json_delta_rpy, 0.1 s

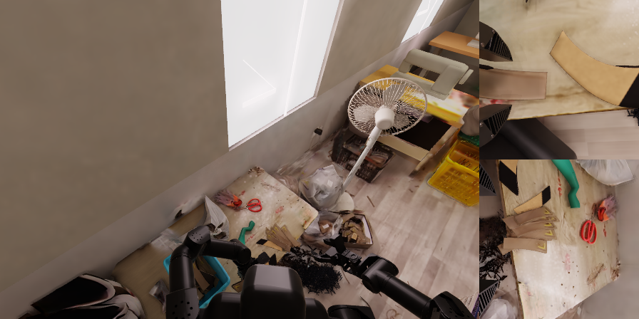R 410 -295 234, 57 47 -67, 64 -77 0, 88. L 281 50 30, 0 -1 -100, -78 -62 0, 51. Camera -62 69 1410, 66 4 -75, 6 -100 0

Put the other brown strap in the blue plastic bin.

{"right": {"grip": 0.93}, "left": {"position": {"x": -0.2, "y": 0.3, "z": -1.5}}}
